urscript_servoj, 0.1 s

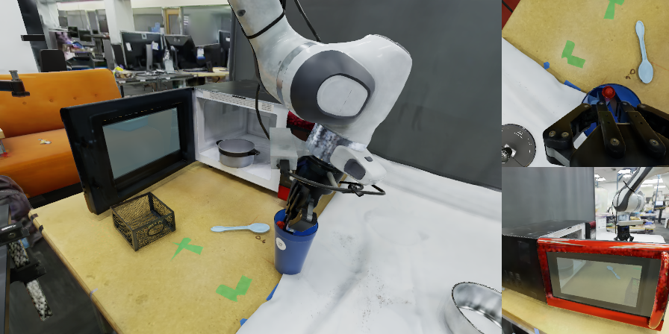R joints -13 48 -2 -93 12 126 21, 603 -128 102, -20 20 -96, 70 72 1, 16. Camera 283 -358 423, 61 66 -44, 76 -65 7
servoj([-0.2262, 0.8392, -0.0312, -1.6230, 0.2165, 2.1957, 0.3670])
rq_move(209)

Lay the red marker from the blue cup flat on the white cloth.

servoj([-0.2199, 0.7318, -0.0372, -1.6684, 0.2094, 2.1348, 0.3814])
rq_move(255)
